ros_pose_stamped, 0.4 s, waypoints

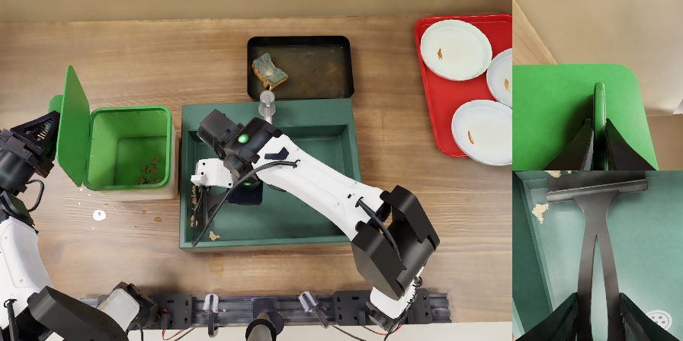R 238 38 116, -4 11 -99, 100 -6 -4, 31. L 329 360 285, 88 -46 -11, 2 -20 98, 9. Camera 30 4 900, 31 1 -95, -2 -100 -1
right_pose: {position: {x: 0.2379, y: 0.0376, z: 0.1164}, orientation: {x: -0.727, y: -0.684, z: -0.025, w: 0.054}}
right_gripper: {position: 0.0312}
left_pose: {position: {x: 0.3290, y: 0.3601, z: 0.2852}, orientation: {x: 0.668, y: 0.329, z: 0.393, w: 0.540}}
left_gripper: {position: 0.0090}

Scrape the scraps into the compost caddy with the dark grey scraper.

right_pose: {position: {x: 0.2420, y: 0.0531, z: 0.1357}, orientation: {x: -0.721, y: -0.687, z: -0.051, w: 0.070}}
right_gripper: {position: 0.0000}
left_pose: {position: {x: 0.3290, y: 0.3603, z: 0.2852}, orientation: {x: 0.668, y: 0.329, z: 0.393, w: 0.539}}
left_gripper: {position: 0.0000}
